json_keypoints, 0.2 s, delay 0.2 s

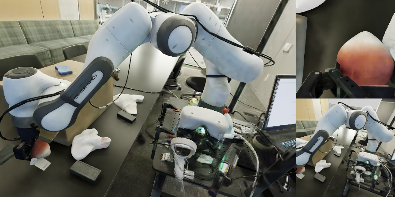R 637 420 114, 15 3 -99, -26 96 -1, 73. Camera 175 671 644, 17 -84 -52, -95 -29 14
{"arm": {"points": [619.0, 417.1, 232.9, 649.1, 375.3, 114.8, 624.6, 465.5, 113.6]}}

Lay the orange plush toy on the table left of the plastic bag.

{"arm": {"points": [620.3, 426.7, 178.0, 647.6, 407.1, 59.7, 633.3, 458.7, 60.0]}}
